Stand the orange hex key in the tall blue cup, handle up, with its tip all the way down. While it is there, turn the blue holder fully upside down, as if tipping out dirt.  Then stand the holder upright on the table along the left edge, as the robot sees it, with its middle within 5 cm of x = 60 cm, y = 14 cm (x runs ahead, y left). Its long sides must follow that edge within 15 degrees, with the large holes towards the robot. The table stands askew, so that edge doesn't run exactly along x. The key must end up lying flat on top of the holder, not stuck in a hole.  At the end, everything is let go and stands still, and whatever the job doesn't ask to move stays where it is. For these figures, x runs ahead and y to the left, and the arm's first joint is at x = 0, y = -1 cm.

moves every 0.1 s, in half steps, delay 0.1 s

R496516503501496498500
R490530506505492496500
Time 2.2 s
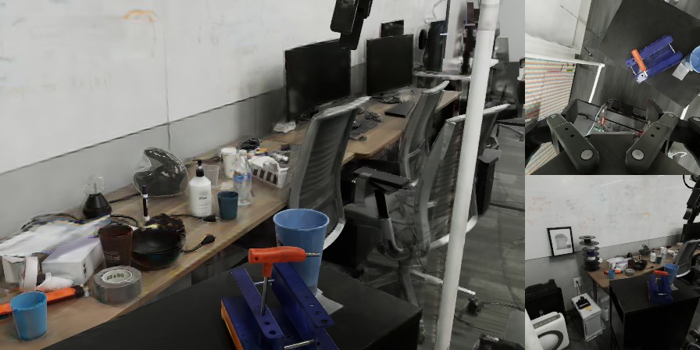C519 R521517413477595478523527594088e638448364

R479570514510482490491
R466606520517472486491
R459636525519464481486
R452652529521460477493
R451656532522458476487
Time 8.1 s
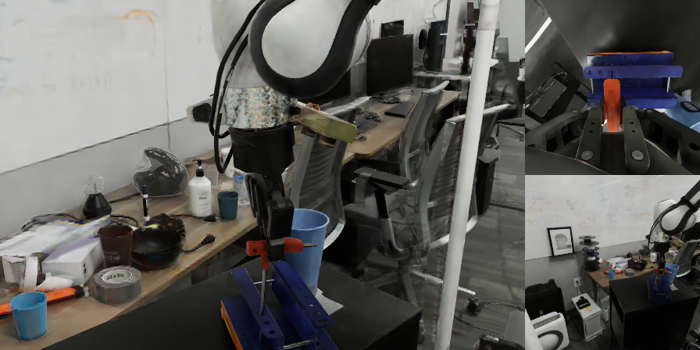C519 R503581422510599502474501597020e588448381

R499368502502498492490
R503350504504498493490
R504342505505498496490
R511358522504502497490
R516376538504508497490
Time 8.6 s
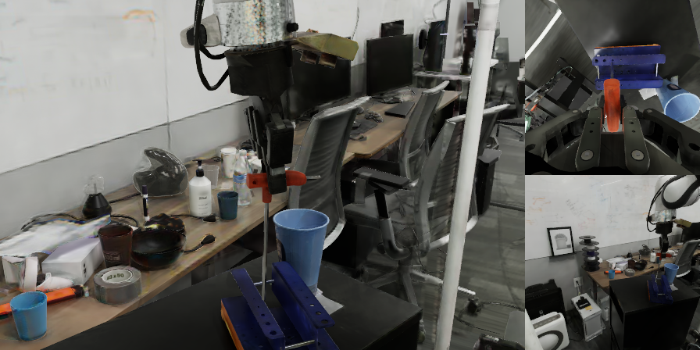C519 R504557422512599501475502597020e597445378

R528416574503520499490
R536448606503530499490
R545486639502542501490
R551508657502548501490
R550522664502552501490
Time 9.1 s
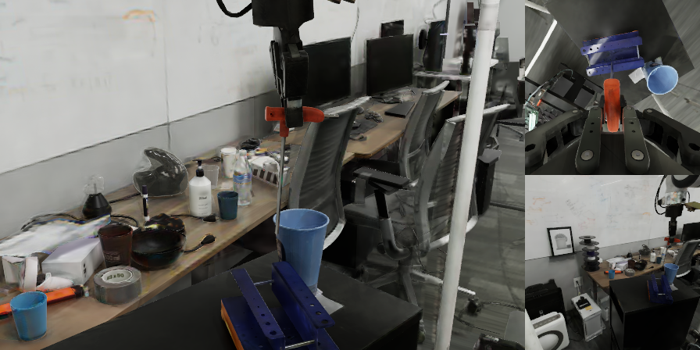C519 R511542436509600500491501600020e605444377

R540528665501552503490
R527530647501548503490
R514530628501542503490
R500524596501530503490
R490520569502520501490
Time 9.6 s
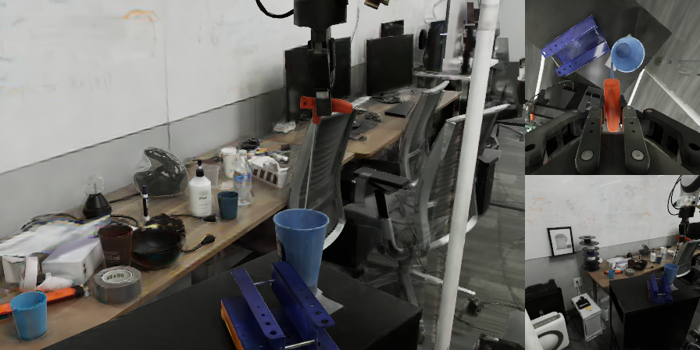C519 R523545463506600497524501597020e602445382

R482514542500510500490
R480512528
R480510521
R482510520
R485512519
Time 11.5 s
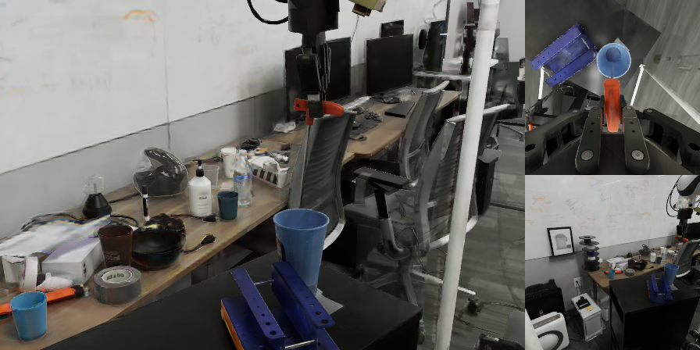C519 R520546469506600497528501596019e596447387

R505500496
R505502496
R505502496
R502502496
hold
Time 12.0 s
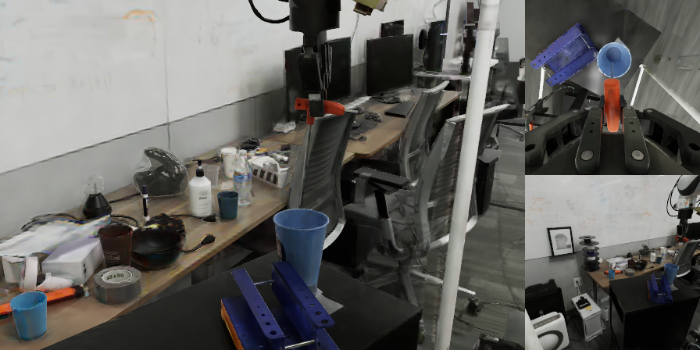C519 R521546468506600497528501596019e596447386

hold
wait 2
R500512500501500503490
R502526501503500504490
R504558500504500509490
R509584500504500514490
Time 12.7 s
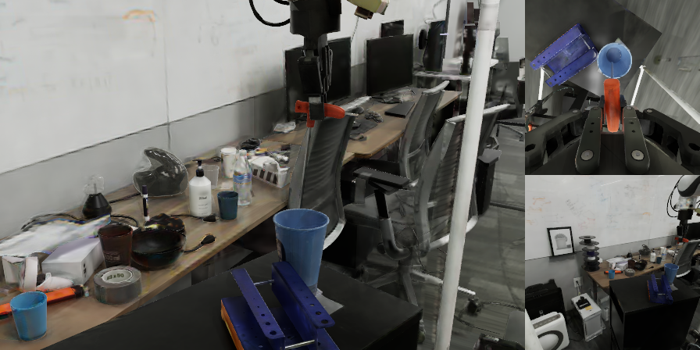C519 R521549468505600498528501596019e597447386

R513608500505500516490
R518618501504500518490
R518622501504500518490
R516624504504500518490
R513614505505500516490
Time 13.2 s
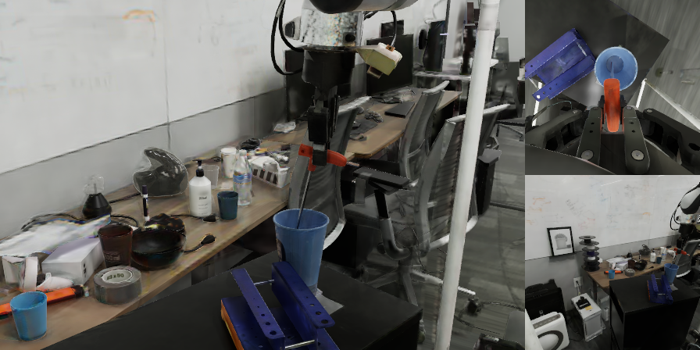C519 R523569467492600501528501596019e596447387

R511606508506500515490
R509586509506498510490
R506570510504498509490
R502548508502498505490
R500532509
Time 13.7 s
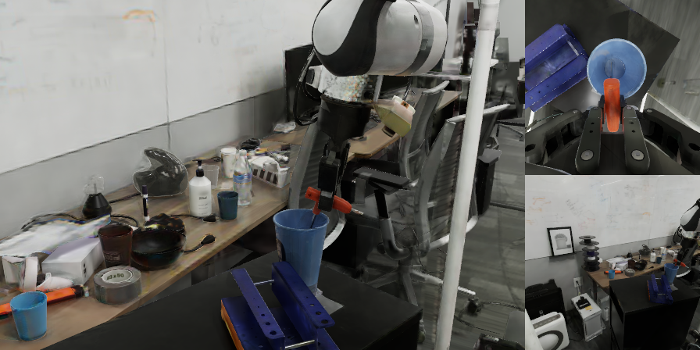C519 R525585466485599503528501596019e591449390

R497518510
R495510509
R493508508
R493508508
R494508506
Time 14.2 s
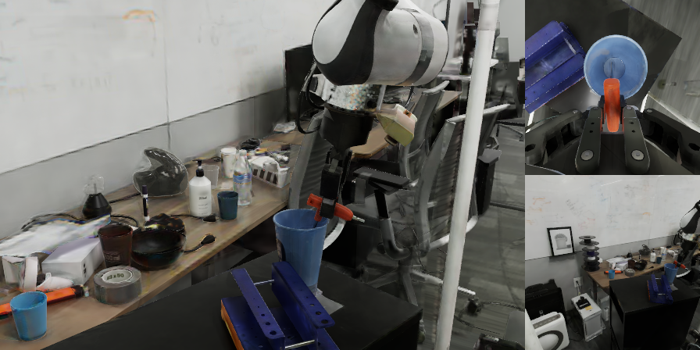C519 R525586467484599503528501596019e590450391

R494508506
R494508506502500501529
R496506507502500501529
R494504506500500500529
R498502504500500500520
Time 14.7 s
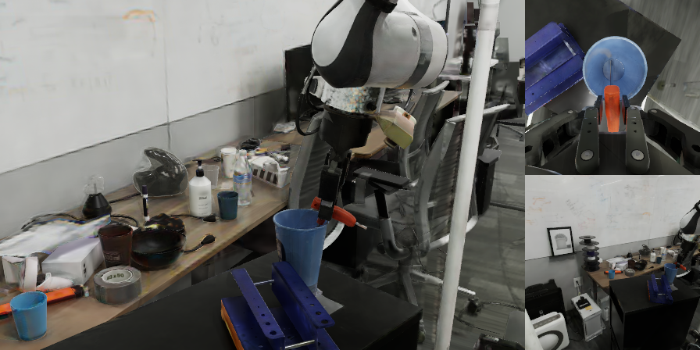C519 R525587467484599504528501596037e589450392

R498500504500500500511
R496500503
R496500503
hold
hold
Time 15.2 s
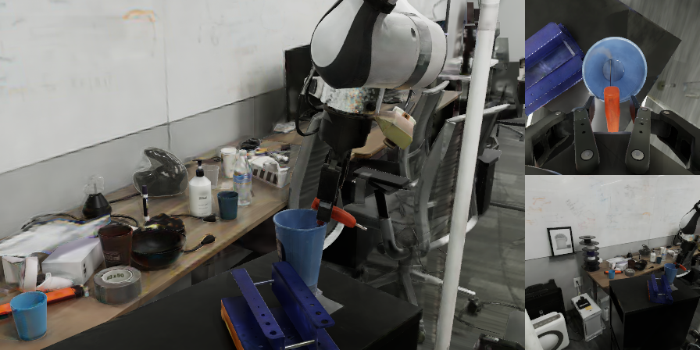C519 R525587467483599504528501596048e589450392

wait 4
R505486498
R510472499
R520440493
R533408486498502499500
R535398473492512493500
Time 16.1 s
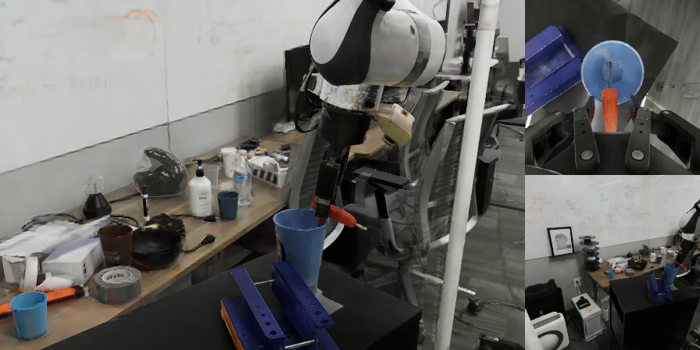C519 R524585468483598504527500596048e590449391

R533400461488522489500
R516428445483538482500
R499456438478552474500
R483480434474560468500
R474494436473564465500
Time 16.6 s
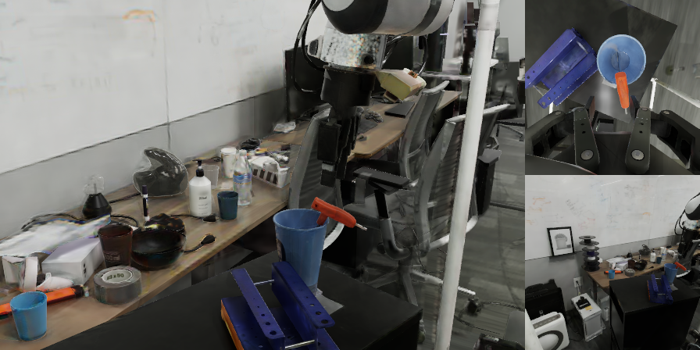C519 R525571460491599495547509588048e598446386

R471500441474564463500
R470504447474566461500
R469506449474568461500
R464504449471568461500
R464510449472566464500
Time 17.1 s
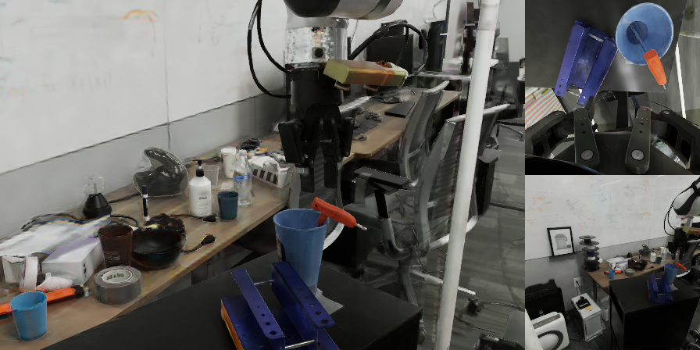C519 R519571448505597477578511562048e590449389

R465514451473564465500
R473534458479554468500
R480552462483546473500
R490580472489532478500
R499600477493522483500
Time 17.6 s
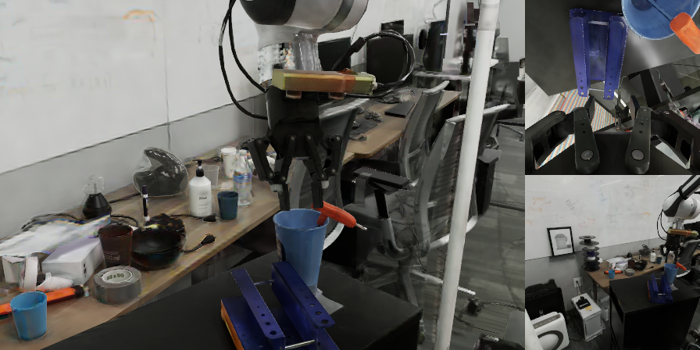C519 R513578439509592461594506535048e580454394

R503600486499514486500
R505596491501510489500
R506570494502508492500
R506544494501506494500
R506520497503506495500
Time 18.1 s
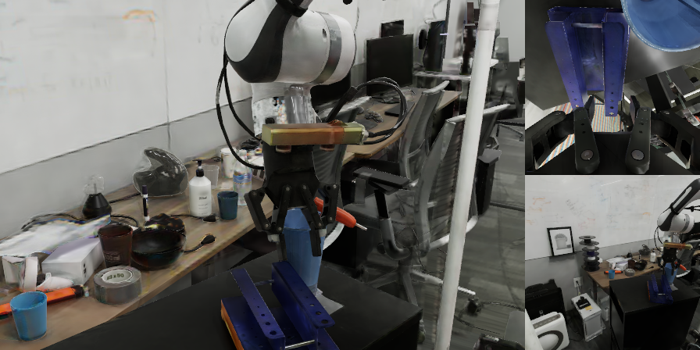C519 R513594438511591459595503531048e572459398

R505504498502504496500
R504498497
R505496498
R505498498
R505498498
R505498498
R505498498
R505498498
R505498498
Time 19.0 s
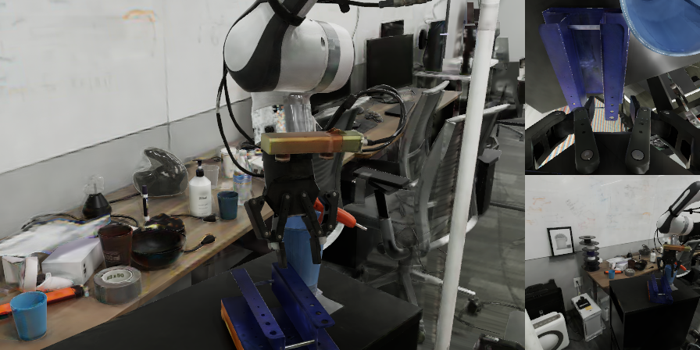C519 R513595437511590459595502530048e571460398

R505498498
R506498501
R506498501
R508498502
R506498501
